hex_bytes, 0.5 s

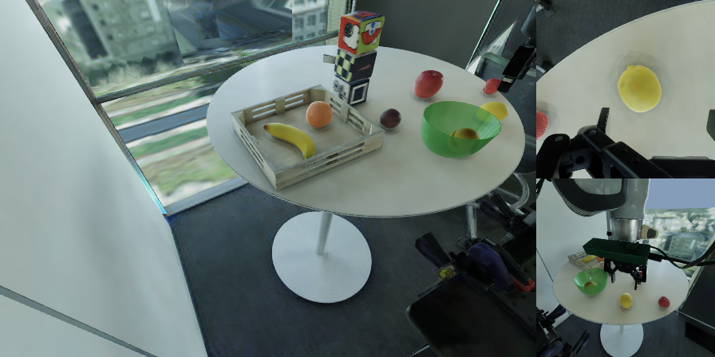R 559 341 589, 0 100 -2, -77 -1 -63, 87. Camera 449, -5 73 68, 100 7 0

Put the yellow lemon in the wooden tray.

81B7C088C7F880A82003E
